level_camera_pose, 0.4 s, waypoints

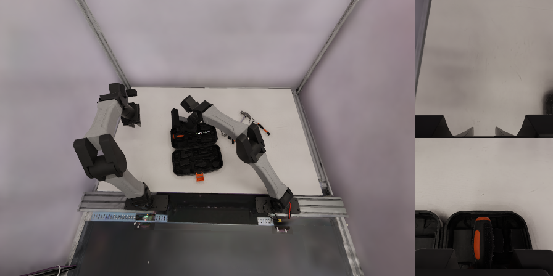R -112 786 470, -60 80 -5, -15 -5 99, 18. L -362 715 478, -5 92 39, 99 0 12, 30. Camera 843, 0 87 49, 100 0 0
R472697367440580495485495599018 L409679370495592539599500512030

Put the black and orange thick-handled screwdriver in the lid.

R470700367441581495484494599000
